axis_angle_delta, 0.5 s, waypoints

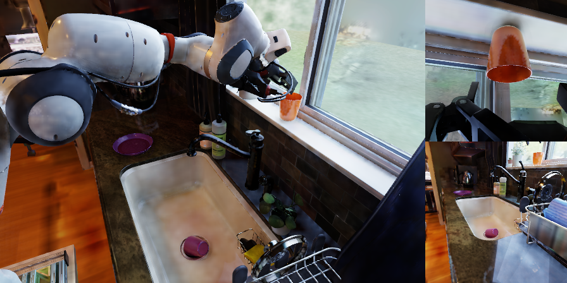R 824 212 407, 67 21 -71, -29 96 1, 89. Camera 286 -447 726, 35 77 -54, 91 -41 0

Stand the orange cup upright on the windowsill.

position: -0.1 0.0 0.2; rotation: -0.49 -0.46 0.74 0.6
